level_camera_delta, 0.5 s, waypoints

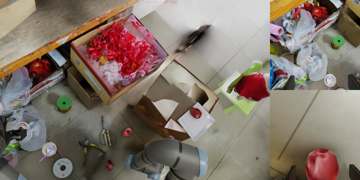R 473 1504 157, 0 100 0, -23 -1 -97, 88. L -279 923 188, -5 88 48, 99 0 11, 87. Camera 1525, 23 89 40, 97 -25 0

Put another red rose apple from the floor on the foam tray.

R500502500501500500434
